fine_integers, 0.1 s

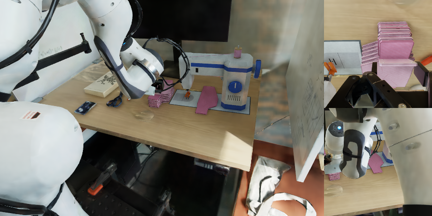R 650 234 81, 48 10 -87, -21 98 0, 62. Camera -14 -303 610, 64 48 -60, 53 -84 -11
64977,23367,8052,-2771,26149,699,6242

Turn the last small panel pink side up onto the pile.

64890,23393,8405,-2770,26157,719,8797
